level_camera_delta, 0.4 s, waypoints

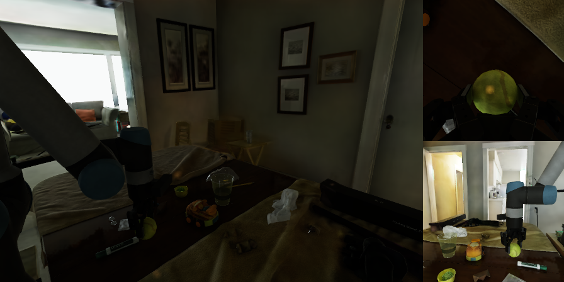R -209 412 539, -1 100 0, -15 0 -99, 61. Camera 477, 0 26 96, 100 2 0

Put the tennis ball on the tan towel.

R528473474500500500460
